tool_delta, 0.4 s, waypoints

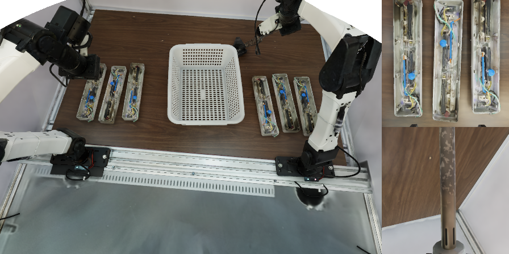R 369 602 684, 38 79 49, -26 -42 87, 23. L -305 569 429, 1 93 36, 100 1 -4, 44. Camera 776, 1 92 40, 100 -1 0

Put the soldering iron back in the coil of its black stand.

R536500520499501502477 L500500500500500500499
